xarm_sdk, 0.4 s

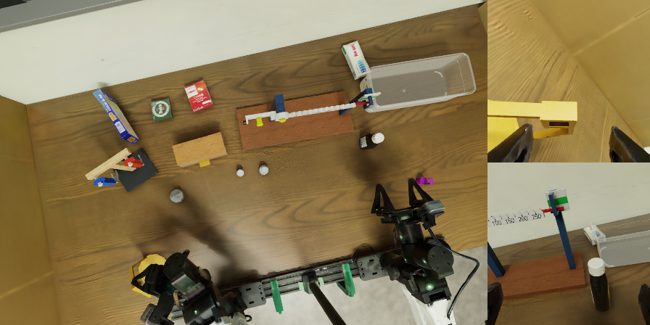R 244 -253 197, 100 -4 -8, -6 -97 -23, 95. L 139 459 169, 3 92 -38, 61 28 74, 48. Camera 330 135 935, 9 -1 -100, -22 -97 -1
right.set_servo_cartesian([243.6, -252.6, 196.7, -110.3, -75.9, -72.6])
right.set_gripper_position(850)
left.set_servo_cartesian([139.5, 459.0, 168.6, 117.1, -33.5, 162.1])
left.set_gripper_position(432)

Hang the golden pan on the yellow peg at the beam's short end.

right.set_servo_cartesian([243.6, -252.6, 196.7, -110.1, -76.0, -72.9])
left.set_servo_cartesian([138.9, 470.8, 153.2, 119.9, -35.4, 159.0])
left.set_gripper_position(429)
